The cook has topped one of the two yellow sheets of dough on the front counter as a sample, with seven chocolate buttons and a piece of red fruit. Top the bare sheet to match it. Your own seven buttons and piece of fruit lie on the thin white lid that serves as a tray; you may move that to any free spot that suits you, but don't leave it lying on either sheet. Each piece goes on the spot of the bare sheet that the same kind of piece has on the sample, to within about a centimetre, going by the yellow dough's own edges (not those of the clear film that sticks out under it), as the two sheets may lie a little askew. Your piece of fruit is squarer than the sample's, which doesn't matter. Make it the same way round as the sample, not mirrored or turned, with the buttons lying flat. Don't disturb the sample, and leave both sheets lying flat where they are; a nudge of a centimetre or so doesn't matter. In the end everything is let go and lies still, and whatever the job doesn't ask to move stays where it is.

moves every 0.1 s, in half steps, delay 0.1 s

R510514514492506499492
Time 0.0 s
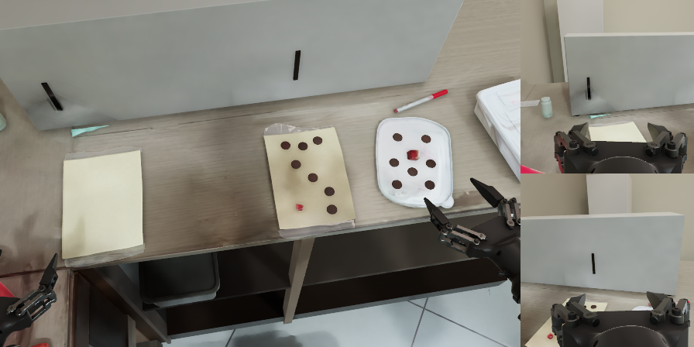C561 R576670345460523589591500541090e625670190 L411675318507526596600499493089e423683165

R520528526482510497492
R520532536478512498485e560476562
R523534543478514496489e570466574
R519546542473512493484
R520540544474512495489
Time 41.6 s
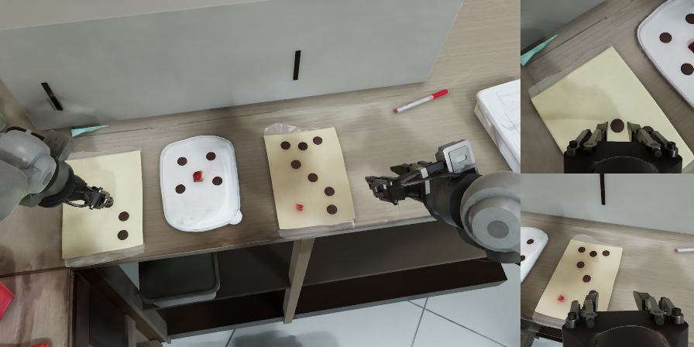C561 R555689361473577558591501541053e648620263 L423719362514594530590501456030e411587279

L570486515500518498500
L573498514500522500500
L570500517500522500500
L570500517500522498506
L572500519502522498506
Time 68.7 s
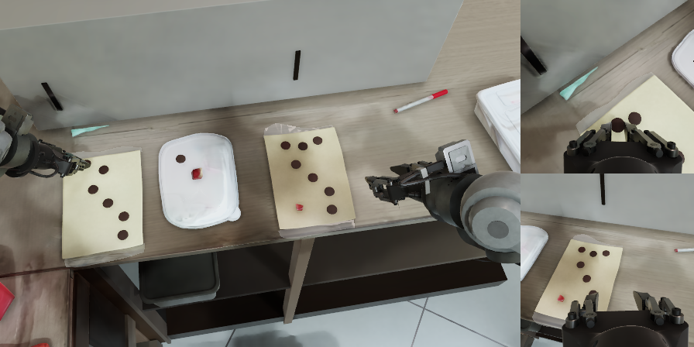C561 R555689361473577558591501541053e648620263 L407720382525588541586499449020e402606280

L493520497
L494520497
L494520497
L496512499500502502514
L496506499500502502512
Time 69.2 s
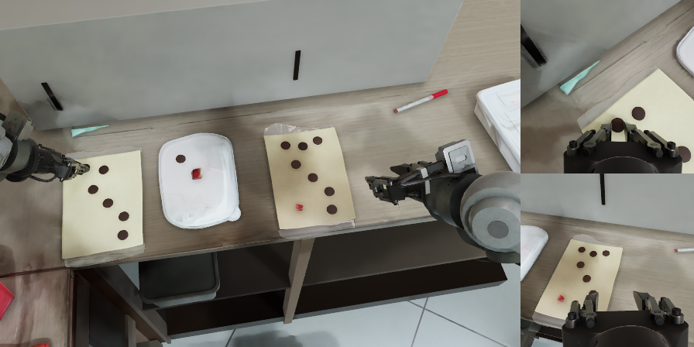C561 R555689361473577558591501541053e648620263 L406724382525588541586499450022e402608280

L498502500500502502508
L498504498
L498504498
L498504498
hold
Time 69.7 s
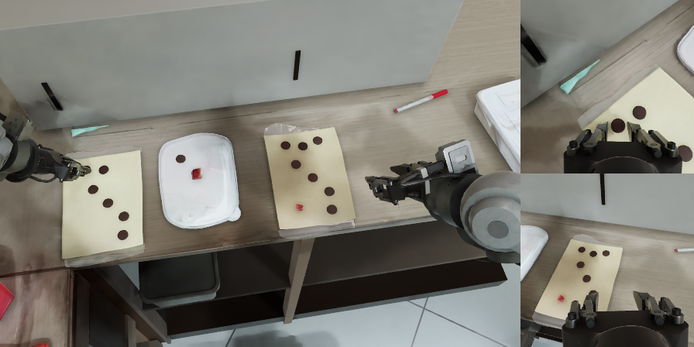C561 R555689361473577558591501541053e648620263 L406724382524588540586499449030e402608280

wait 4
L500490500
L500480500
L516466503
L530460504
L554472506498504502500
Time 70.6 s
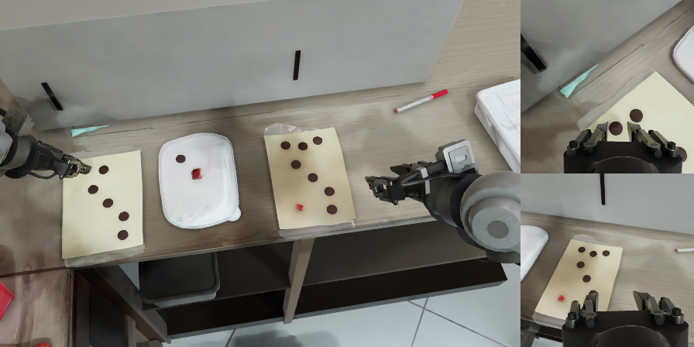C561 R555689361473577558591501541053e648620263 L408719382524589540586500449030e403605281

L572488509495506503500
L580496509496506501505
L576498508496506501505e521496516
L576498508496506501500
L577500510496508501500
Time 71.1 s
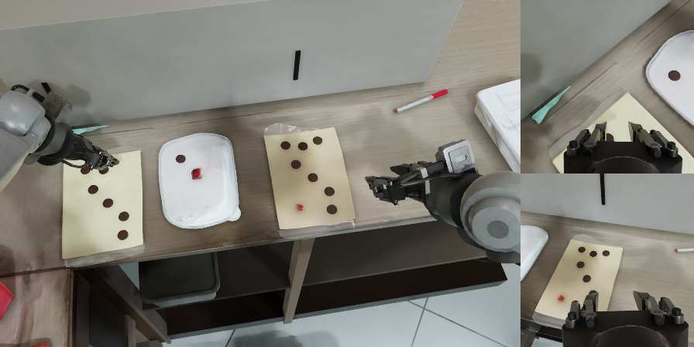C561 R555689361473577558591501541053e648620263 L426717385523591535583501444034e409602285

L574504506496508501500
L572502507495506503500
L572500507493504503500
L572500509496504499500
L557500509498504500500
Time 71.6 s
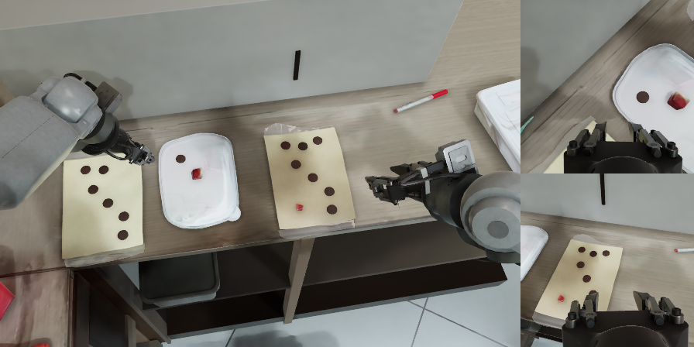C561 R555689361473577558591501541053e648620263 L445718387523593530578501438034e418602290

L544502504496502501500
L526500503
L522498504
L522498502498500498500e524492511
L528498503e530492512
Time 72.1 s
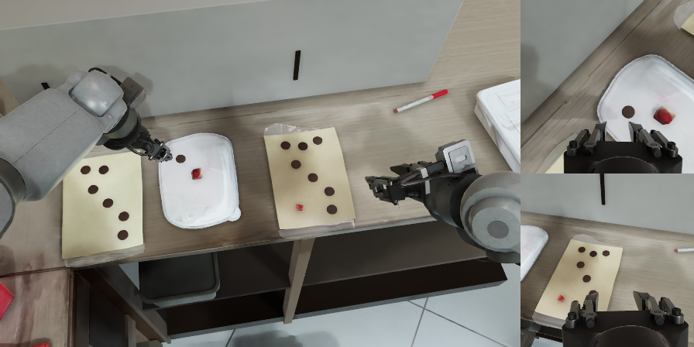C561 R555689361473577558591501541053e648620263 L452718387523593527577500436034e423602293

L518498503498500500500
L511496504500500500500
L516498503
L516498501498500500500
L518498501
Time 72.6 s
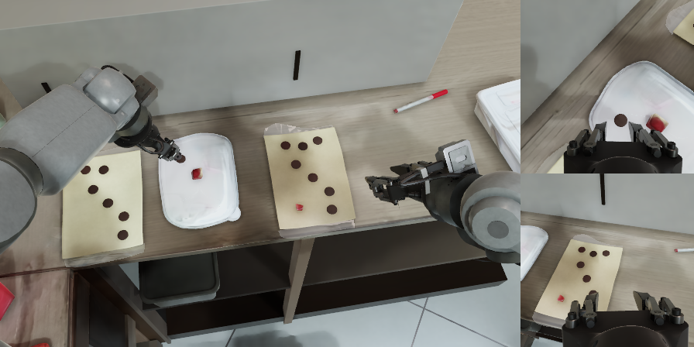C561 R555689361473577558591501541053e648620263 L456718388522594526576501435034e427601295

L512498502
L506500499
L504500499
L504500499
L504500499
L504500499
hold
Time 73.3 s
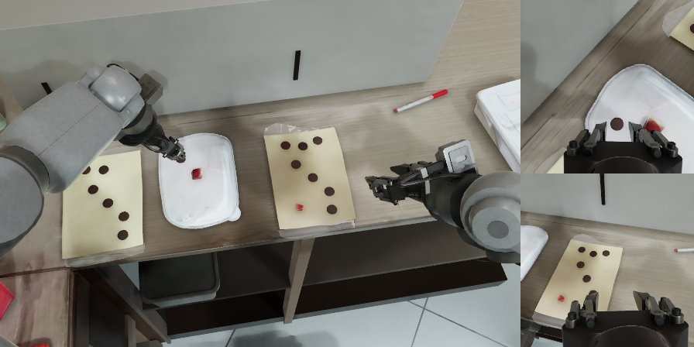C561 R555689361473577558591501541053e648620263 L457718388522594526576501435034e429601295

hold
hold
L500514502
L500530502
L502532502
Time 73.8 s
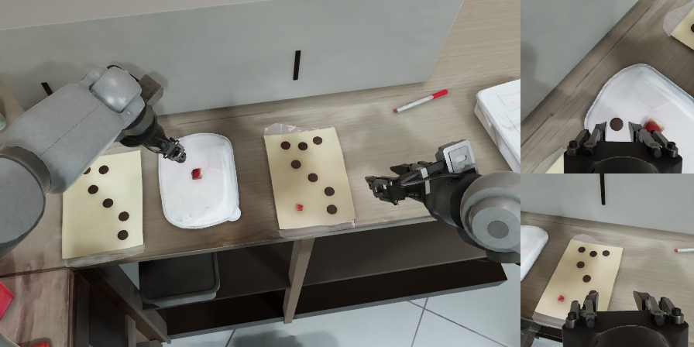C561 R555689361473577558591501541053e648620263 L457721388522594526576500435034e429603296

L502522502
L499512504
L500508502
L500506502
L500504502
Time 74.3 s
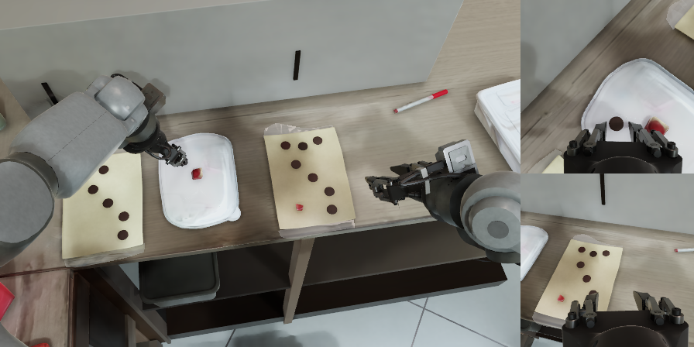C561 R555689361473577558591501541053e648620263 L457725388522594526576500435034e429606297

L500504502500500500486
L500506500500500500486
L500506500500502500482
L498504500500502500488
L496504499500500502493
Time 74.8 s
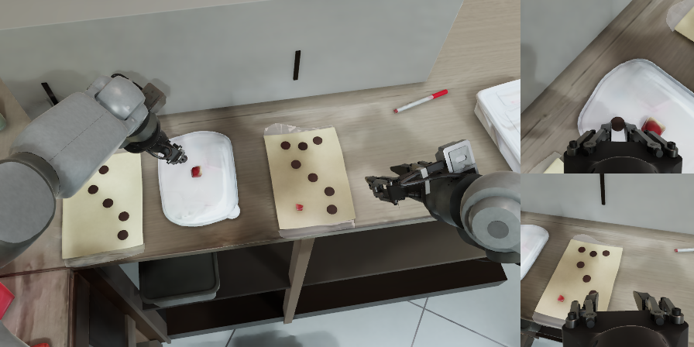C561 R555689361473577558591501541053e648620263 L458725389523594526576499435019e429606297

L496504497500500502493
L496504497500500502493
L496494497
L496484497
L496470497
L498460502
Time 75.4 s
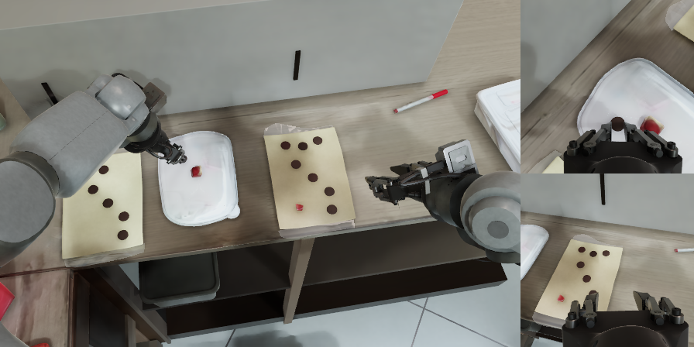C561 R555689361473577558591501541053e648620263 L458723388522594526576500435019e429605297

L497472504
L498490500
hold
hold
hold
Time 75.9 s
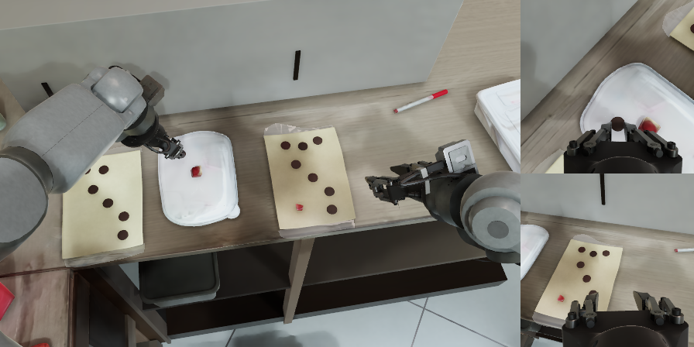C561 R555689361473577558591501541053e648620263 L458719388522594526576500435019e428602295

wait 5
L474498499
L448498496500496500490
L425496498502494502490
L427494497502496502490
L427494497502496500490
L425496496500494500490
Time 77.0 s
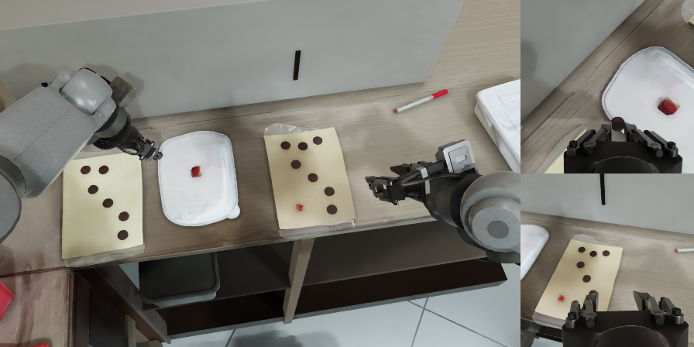C561 R555689361473577558591501541053e648620263 L442718386522594527578499438019e423602293

L425496498500494502490
L437498500
L453500499502498502490
L464510499
L472516499500498500490
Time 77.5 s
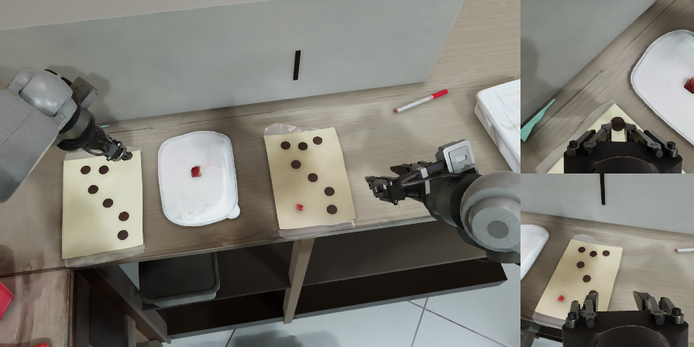C561 R555689361473577558591501541053e648620263 L428718386521594528581500441019e418603290

L474518497
L476514500
L482510501
L488512500
L494516501e509502506
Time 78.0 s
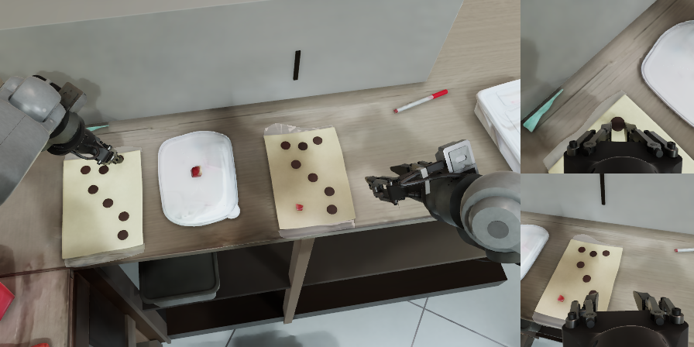C561 R555689361473577558591501541053e648620263 L424721385521594528581499442019e417605291

L496518499e513504508
L502516500
L504512503
L504506503502498500514
L503500505502498500512
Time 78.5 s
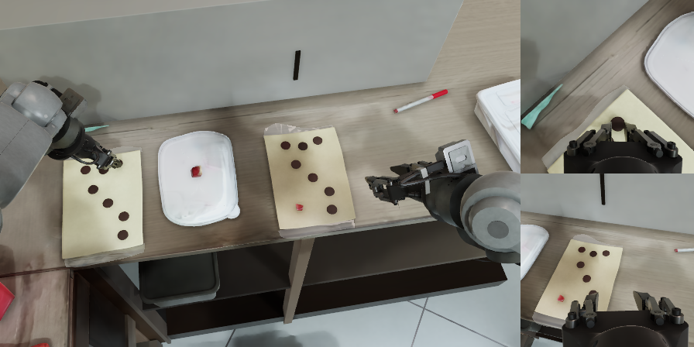C561 R555689361473577558591501541053e648620263 L423724385519594528581501442021e418606292

L506500501500500498509
L504498503
L504498503
hold
hold
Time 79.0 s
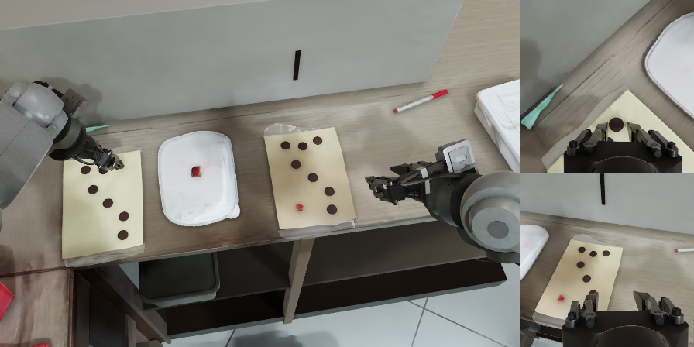C561 R555689361473577558591501541053e648620263 L423724385520594528581500442030e418606291

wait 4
L500490500
L500480500
L513468498500498500500
L525462495500494500500
L548474493500486500508
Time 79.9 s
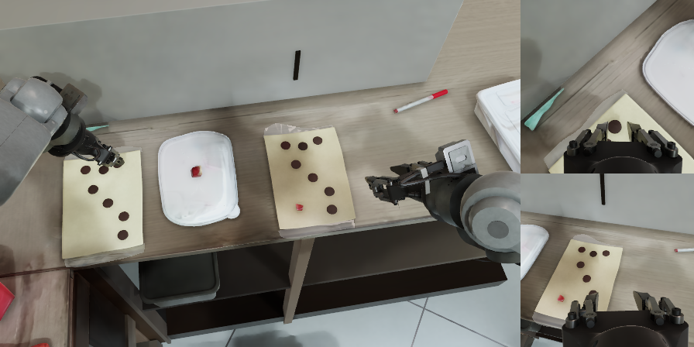C561 R555689361473577558591501541053e648620263 L426719385519594529582501443030e418602290

L563490489498478500508
L572502483496476497510
L572502485498476500507
L570500487500476500507e528474505
L574502485498478500500e533476508
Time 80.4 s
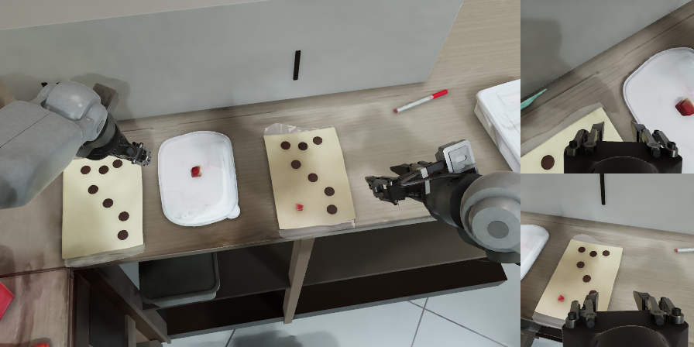C561 R555689361473577558591501541053e648620263 L442717384513594533594500465043e420596290

L564504485498478502500
L566504486498476500500
L563500487500480500500
L555500490500484500500
L542500492500486500500
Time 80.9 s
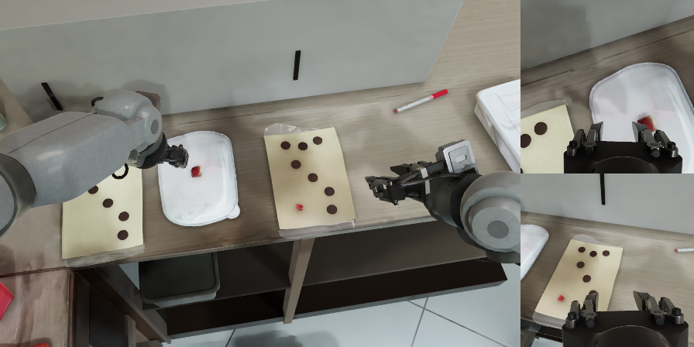C561 R555689361473577558591501541053e648620263 L457718381505594534599500486045e426594292

L525500497500492500500
L519500497500494500500e486518501
L518500499500492500500e480524500
L526504493498494498500
L521504494498496500500
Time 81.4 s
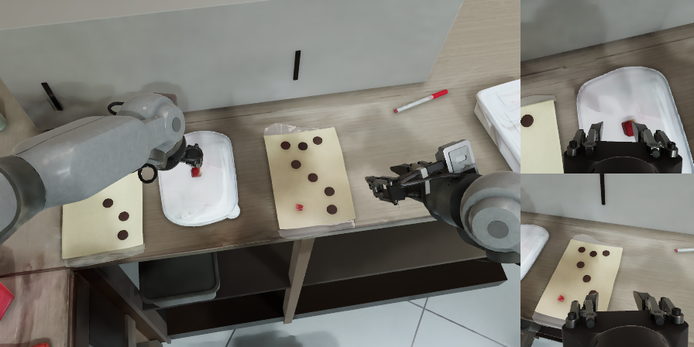C561 R555689361473577558591501541053e648620263 L463718381502594534600500494045e425596292

L517502497500496500500
L517502497500494500500e482526501
L515502495500494500500e476534500
L517504495
L508502500
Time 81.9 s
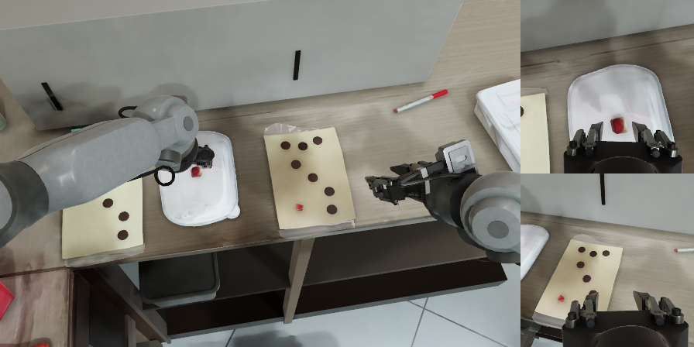C561 R555689361473577558591501541053e648620263 L467718380501594534600499499045e424599293

hold
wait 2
L498514500
L498524500
L498526500
L496520501e484536501
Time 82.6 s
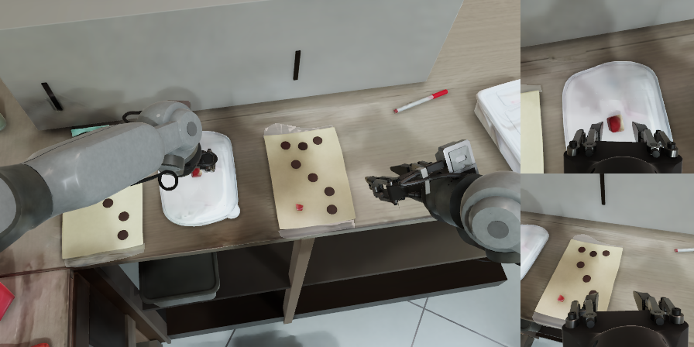C561 R555689361473577558591501541053e648620263 L467721379501594534600499498045e423602293

L495514503e480536498
L500510502
L499502504500498500472
L495500503500500502472
L500500500500500500481
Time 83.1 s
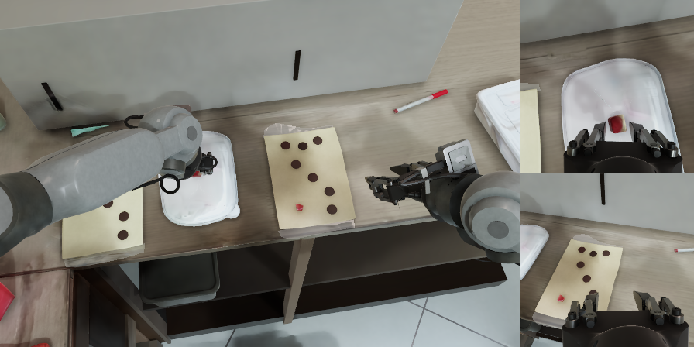C561 R555689361473577558591501541053e648620263 L467723380500594534600500499022e422606293

L500500500500500500495
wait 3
L500492500
L500484500
L500470500
L500462500e482494488
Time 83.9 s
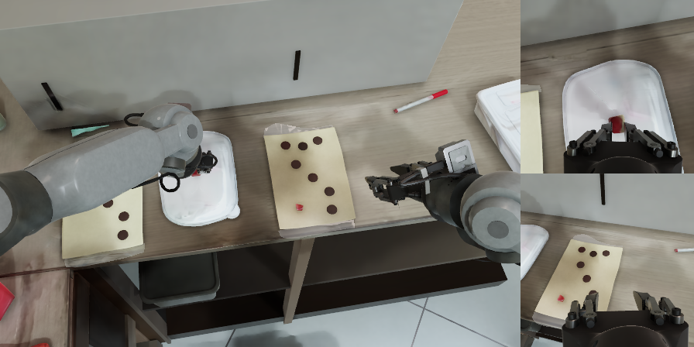C561 R555689361473577558591501541053e648620263 L466721380500594534600501498019e421606293

L502474500e483502491
L504490501
hold
hold
hold
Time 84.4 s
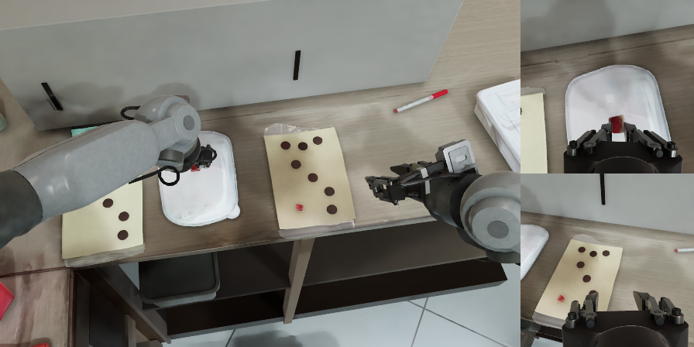C561 R555689361473577558591501541053e648620263 L467717380501594534600500499019e417605291

L478500486500502500500
L456500472500504500500
L442498463500506500500
L443498459500508500500
L441500456500506500500
L443500459500506500500
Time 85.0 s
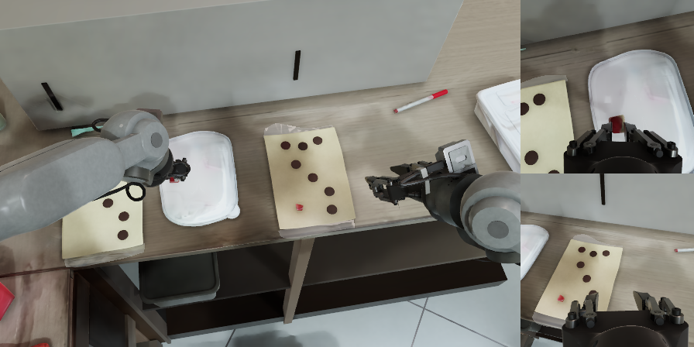C561 R555689361473577558591501541053e648620263 L453718371502594534600500494019e408602283

L445498459500506500500e465474461
L443498459500506500500e470470462
L438498460500506502500
L438498460500506502500
L443498459500506500500
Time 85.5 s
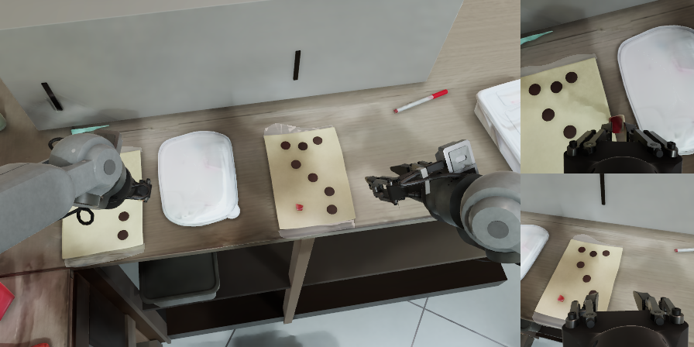C561 R555689361473577558591501541053e648620263 L438718360504594534599500488019e398598272

L443498459500506500500e476476457
L443498459e483470460
L438496462500506500500
L440500462
L447502466500502500500e488480467
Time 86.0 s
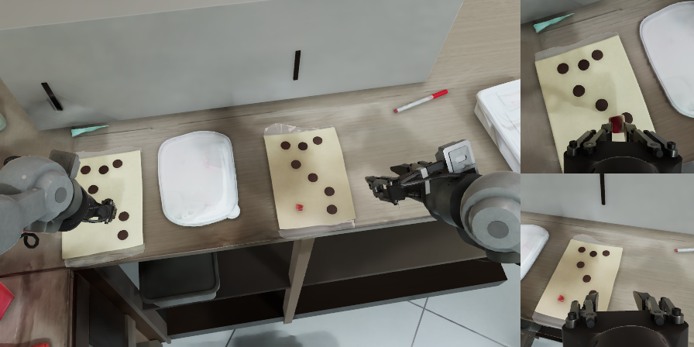C561 R555689361473577558591501541053e648620263 L422718350506594534599500483019e391594262

L468500476e505470485
L471504482
L474508485
L478510486e510482502
L483506491e517474509
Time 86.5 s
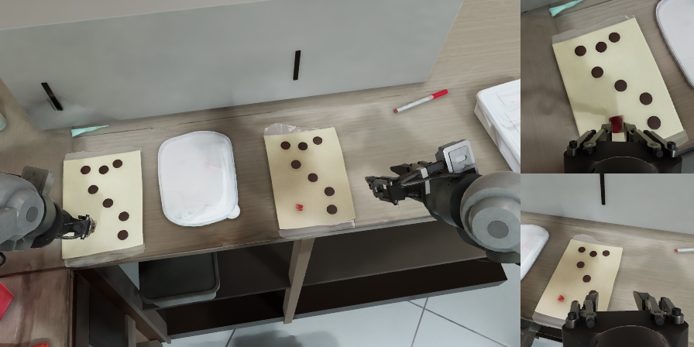C561 R555689361473577558591501541053e648620263 L415720345506594534598500482019e390591258

L485504491
L493508495
L498512500e515490515
L500514500e520486522
L498514498
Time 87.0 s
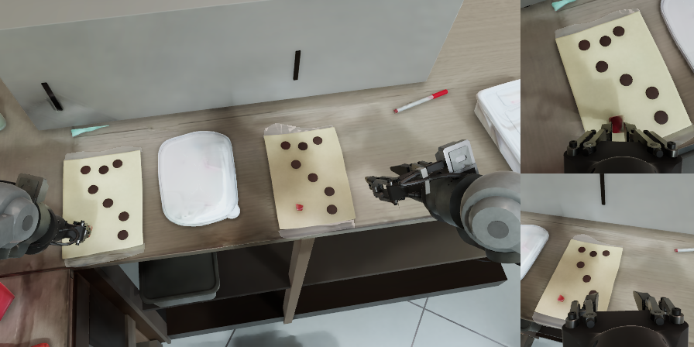C561 R555689361473577558591501541053e648620263 L414722344506594534598500481019e393588260

L498508500
L500504500500500500519
L500500502500500500519e509492508
L500498502500500498513
L497498504
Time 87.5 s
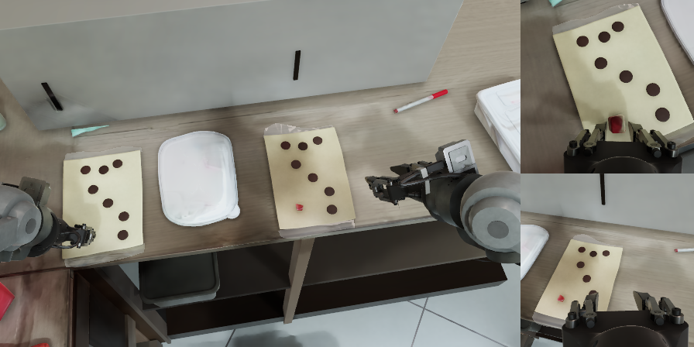C561 R555689361473577558591501541053e648620263 L414724343506594533598500480036e394587262

L497496506
hold
hold
hold
hold
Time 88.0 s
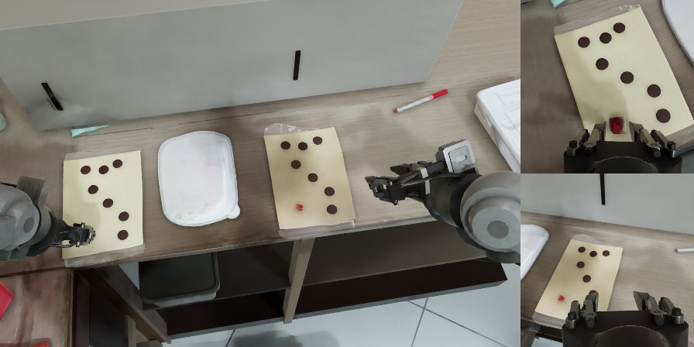C561 R555689361473577558591501541053e648620263 L413723344507594534598500481036e395586261

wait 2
L500488500
L500476500
L500456498
L501444496500502500500e514458480
L489438494502510498517e511454472
L478440490504516499517
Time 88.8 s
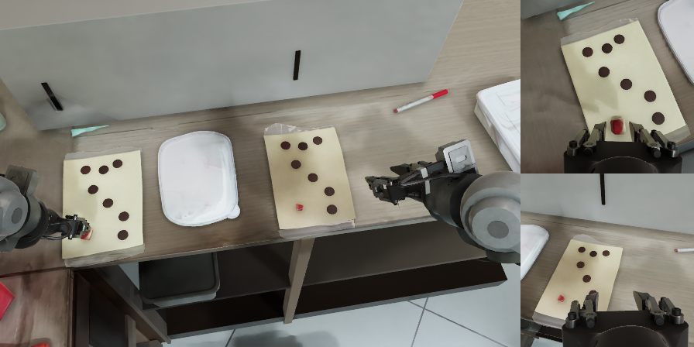C561 R555689361473577558591501541053e648620263 L413711344509593534598498478042e395580256

L460446486506516501526
L458450486506518501518
L454452485504518501525e499474461
L449450488506516501517e501478464
L447450490506516503516
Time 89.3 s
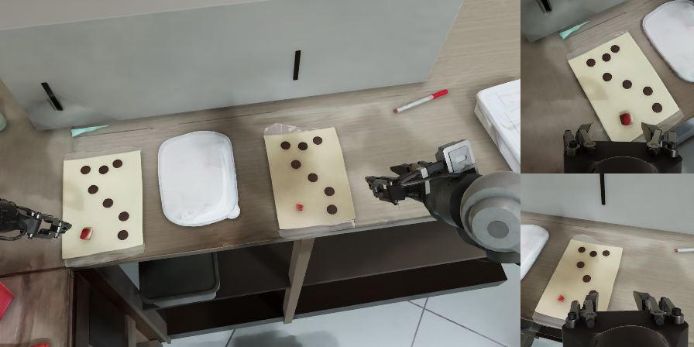C561 R555689361473577558591501541053e648620263 L404698340516592537593499463080e394574246

L451452489506516501509
L469474494504508501505
L484494497
L496502497
L497504495
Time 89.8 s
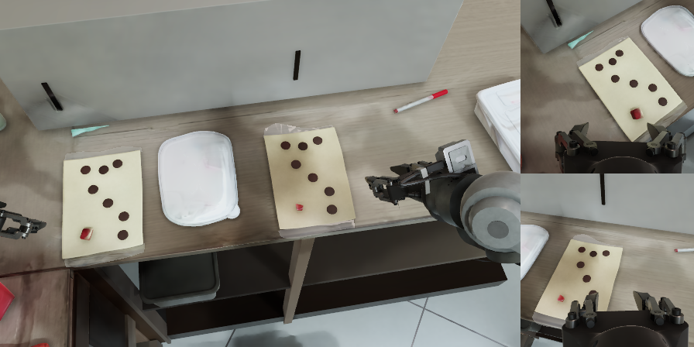C561 R555689361473577558591501541053e648620263 L398692339519590538591499458088e394572240

L496504497
L496504497
hold
hold
hold
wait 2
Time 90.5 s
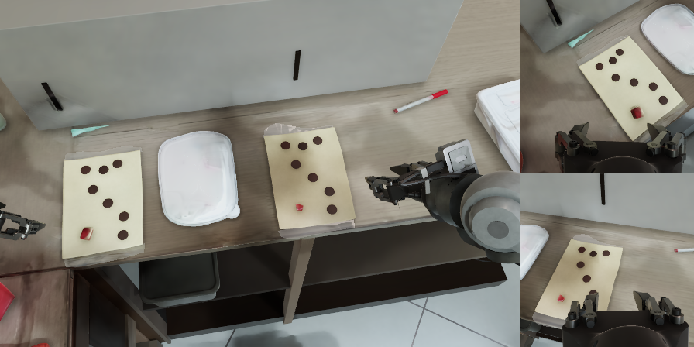C561 R555689361473577558591501541053e648620263 L397692339518591538590500457088e393572240

hold
hold
hold
hold
hold
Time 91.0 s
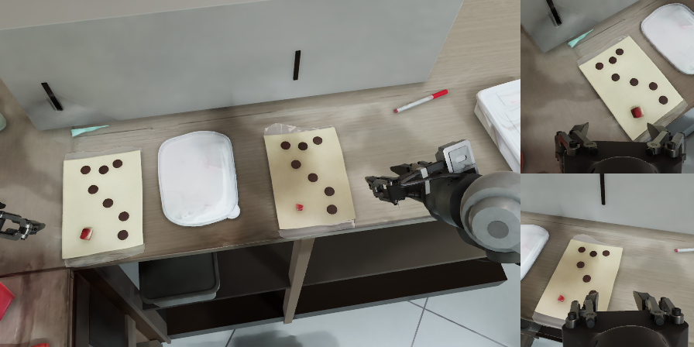C561 R555689361473577558591501541053e648620263 L397692339518591538590500457088e393572240

hold
hold
hold
hold
hold
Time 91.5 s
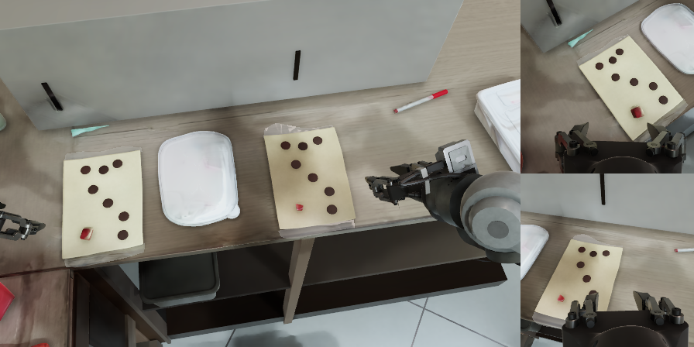C561 R555689361473577558591501541053e648620263 L397692339518591538590500457088e393572240

done
